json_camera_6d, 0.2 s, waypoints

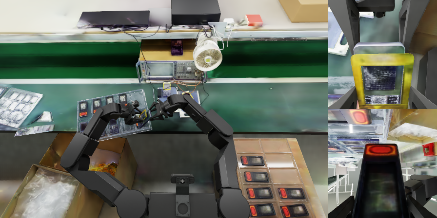R -78 36 1140, -84 45 29, 24 80 -55, 53. L -129 44 1123, 76 22 61, 22 80 -56, 53. Camera 1860, -3 -56 -83
{"right": {"position": [-0.078, 0.036, 1.140], "rotation": [0.484, 0.392, 0.782, 0.241, 0.800, -0.550], "gripper": 0.053}, "left": {"position": [-0.129, 0.044, 1.123], "rotation": [0.609, -0.561, -0.561, 0.220, 0.799, -0.560], "gripper": 0.053}}

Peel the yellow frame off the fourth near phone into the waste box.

{"right": {"position": [-0.078, 0.036, 1.140], "rotation": [0.484, 0.392, 0.782, 0.241, 0.800, -0.550], "gripper": 0.042}, "left": {"position": [-0.134, 0.042, 1.122], "rotation": [0.605, -0.567, -0.559, 0.233, 0.798, -0.557], "gripper": 0.050}}
